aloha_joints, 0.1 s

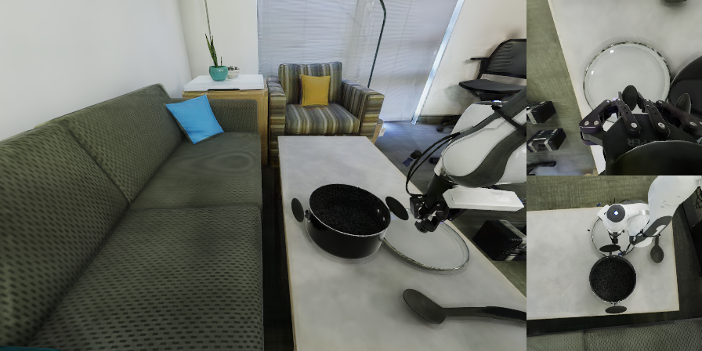R joints -5 81 0 -80 1 162 10, 613 -58 65, 0 0 -100, 29 96 0, 36. Camera 268 481 521, 83 -15 -54, -18 -98 -1
[-0.083, 1.411, -0.005, -1.392, 0.015, 2.825, 0.175, 0.40]

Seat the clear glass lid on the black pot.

[-0.080, 1.373, -0.007, -1.437, 0.016, 2.834, 0.178, 0.00]
